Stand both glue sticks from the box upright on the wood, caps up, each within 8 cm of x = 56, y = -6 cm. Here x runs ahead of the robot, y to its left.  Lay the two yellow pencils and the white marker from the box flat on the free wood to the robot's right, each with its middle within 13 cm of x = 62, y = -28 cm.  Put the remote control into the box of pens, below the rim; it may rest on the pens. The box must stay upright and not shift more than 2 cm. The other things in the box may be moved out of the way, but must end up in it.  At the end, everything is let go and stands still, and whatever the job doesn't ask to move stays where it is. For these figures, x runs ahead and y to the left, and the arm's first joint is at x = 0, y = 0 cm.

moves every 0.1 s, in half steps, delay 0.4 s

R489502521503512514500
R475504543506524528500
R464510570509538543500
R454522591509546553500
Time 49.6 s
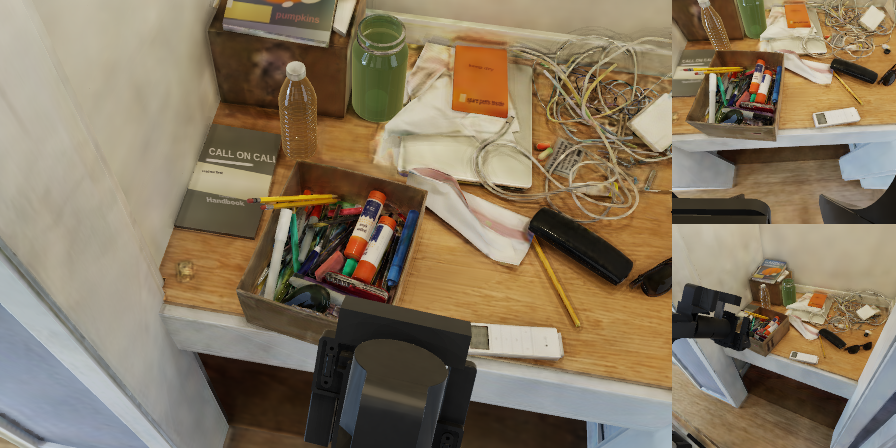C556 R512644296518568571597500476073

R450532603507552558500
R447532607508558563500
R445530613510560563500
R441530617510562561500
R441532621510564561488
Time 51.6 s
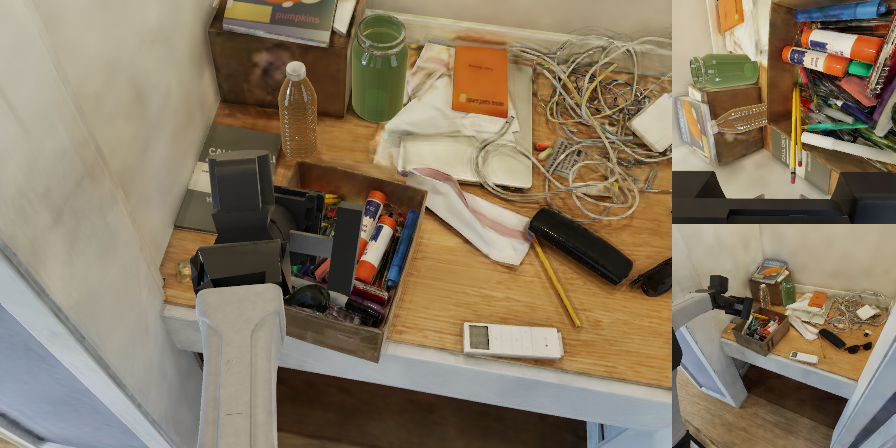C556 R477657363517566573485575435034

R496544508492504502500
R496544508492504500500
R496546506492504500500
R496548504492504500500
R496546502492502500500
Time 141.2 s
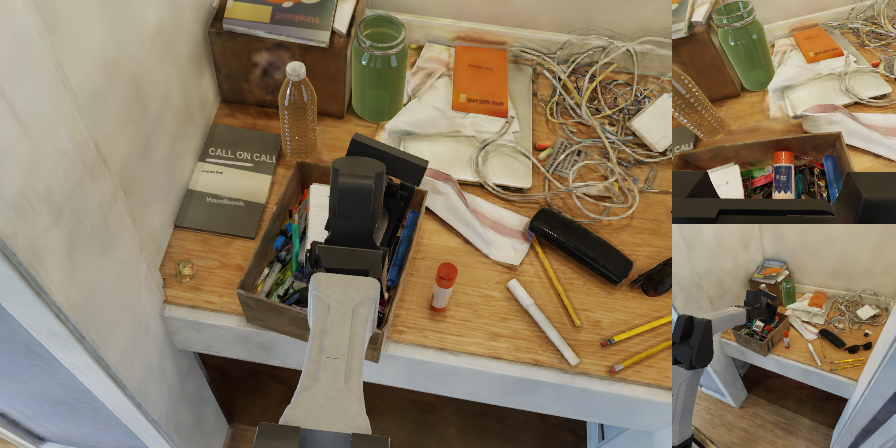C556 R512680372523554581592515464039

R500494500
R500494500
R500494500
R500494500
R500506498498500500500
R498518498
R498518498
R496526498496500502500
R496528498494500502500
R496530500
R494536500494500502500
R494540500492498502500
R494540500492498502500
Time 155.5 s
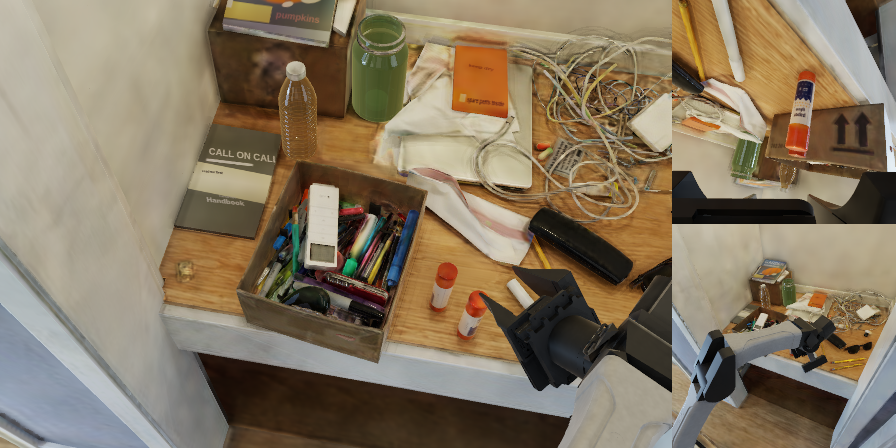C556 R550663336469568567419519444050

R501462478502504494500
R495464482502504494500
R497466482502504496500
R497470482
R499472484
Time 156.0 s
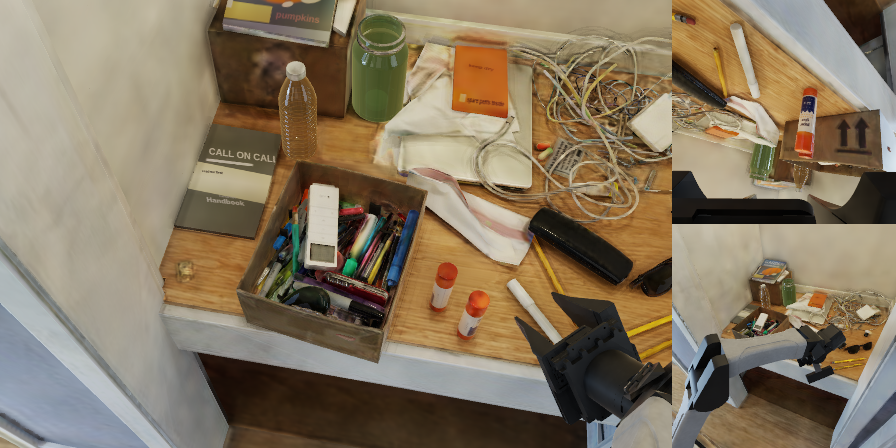C556 R558662328474568568415517451050

R499472484
R499472488
R500480494
R500494498
R500506500
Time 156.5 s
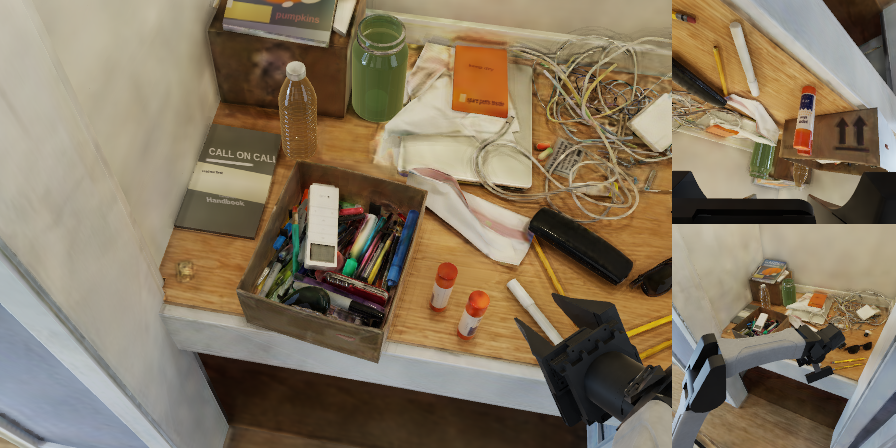C556 R558661327474568569415517451050

R502512500
R502510500
R502508502
R502508502
R502508502
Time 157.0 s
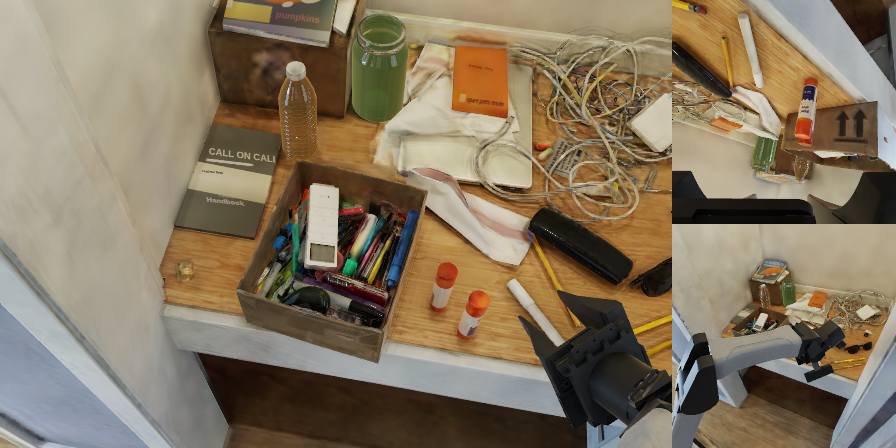C556 R557657326476567570415520452050

R502508502
R502508502
R502506502
R500506502
R500506502
R500506502
R500506502
R500504502
R500504500
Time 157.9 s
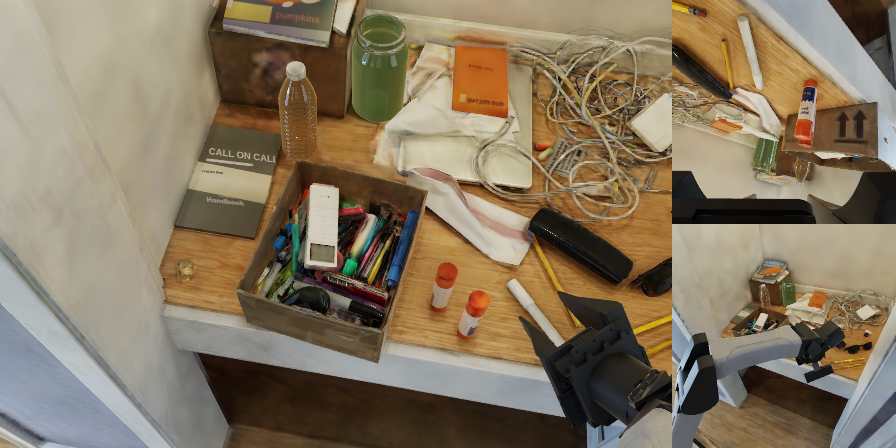C556 R558657326477568570414520452050

R500504500
R500504500
R500504500
R500504500
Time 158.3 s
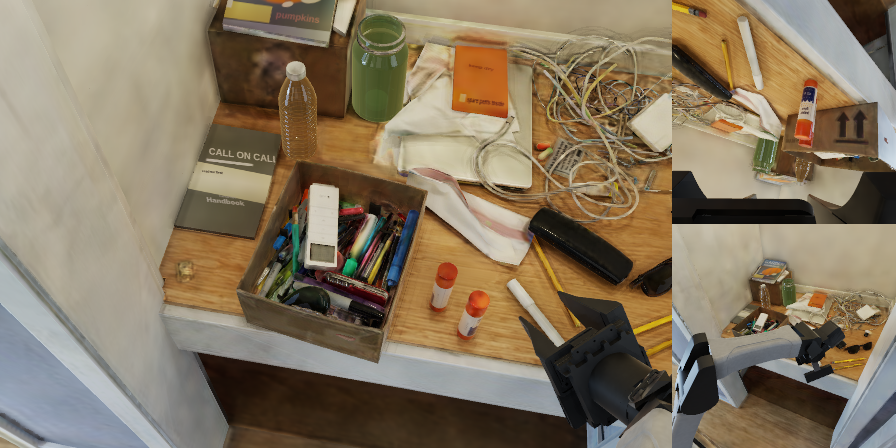C556 R558657326477568570414520452050

done
